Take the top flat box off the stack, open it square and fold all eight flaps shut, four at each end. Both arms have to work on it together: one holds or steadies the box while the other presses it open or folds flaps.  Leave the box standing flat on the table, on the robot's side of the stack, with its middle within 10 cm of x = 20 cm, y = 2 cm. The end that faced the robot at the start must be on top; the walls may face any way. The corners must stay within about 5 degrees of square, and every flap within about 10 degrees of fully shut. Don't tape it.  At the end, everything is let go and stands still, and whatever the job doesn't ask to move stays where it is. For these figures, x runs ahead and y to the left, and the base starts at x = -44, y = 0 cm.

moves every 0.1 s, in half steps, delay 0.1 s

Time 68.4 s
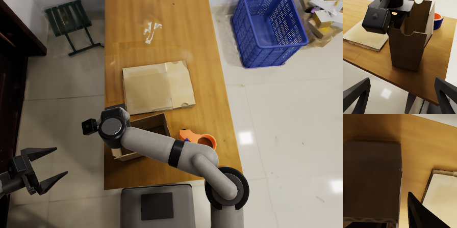C572 R464683292498600498472502596021e533616242 L425661261577542548553500415079e407615152

R479384513502502502500
R459386475501500512500
R457438445497498512500
R464478436497498510500
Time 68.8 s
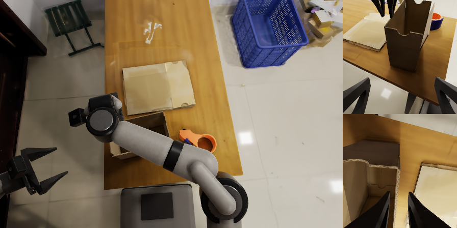C572 R458663290493600499472499596021e530611238 L425661261577542548553500415079e407615152

R466496436497500508500
R469502444498502506500e498490494
R463506444500502506500e494494498
R471510454500500504500
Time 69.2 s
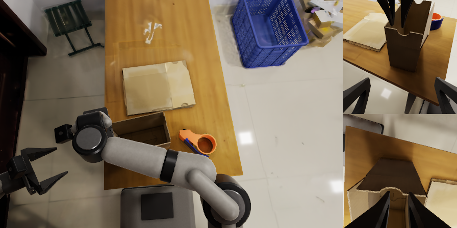C572 R452665279489599497474500596021e530610237 L425661261577542548553500415079e407615152

R476526472
R485546491
R522542503498502498500
R556528508498500494500
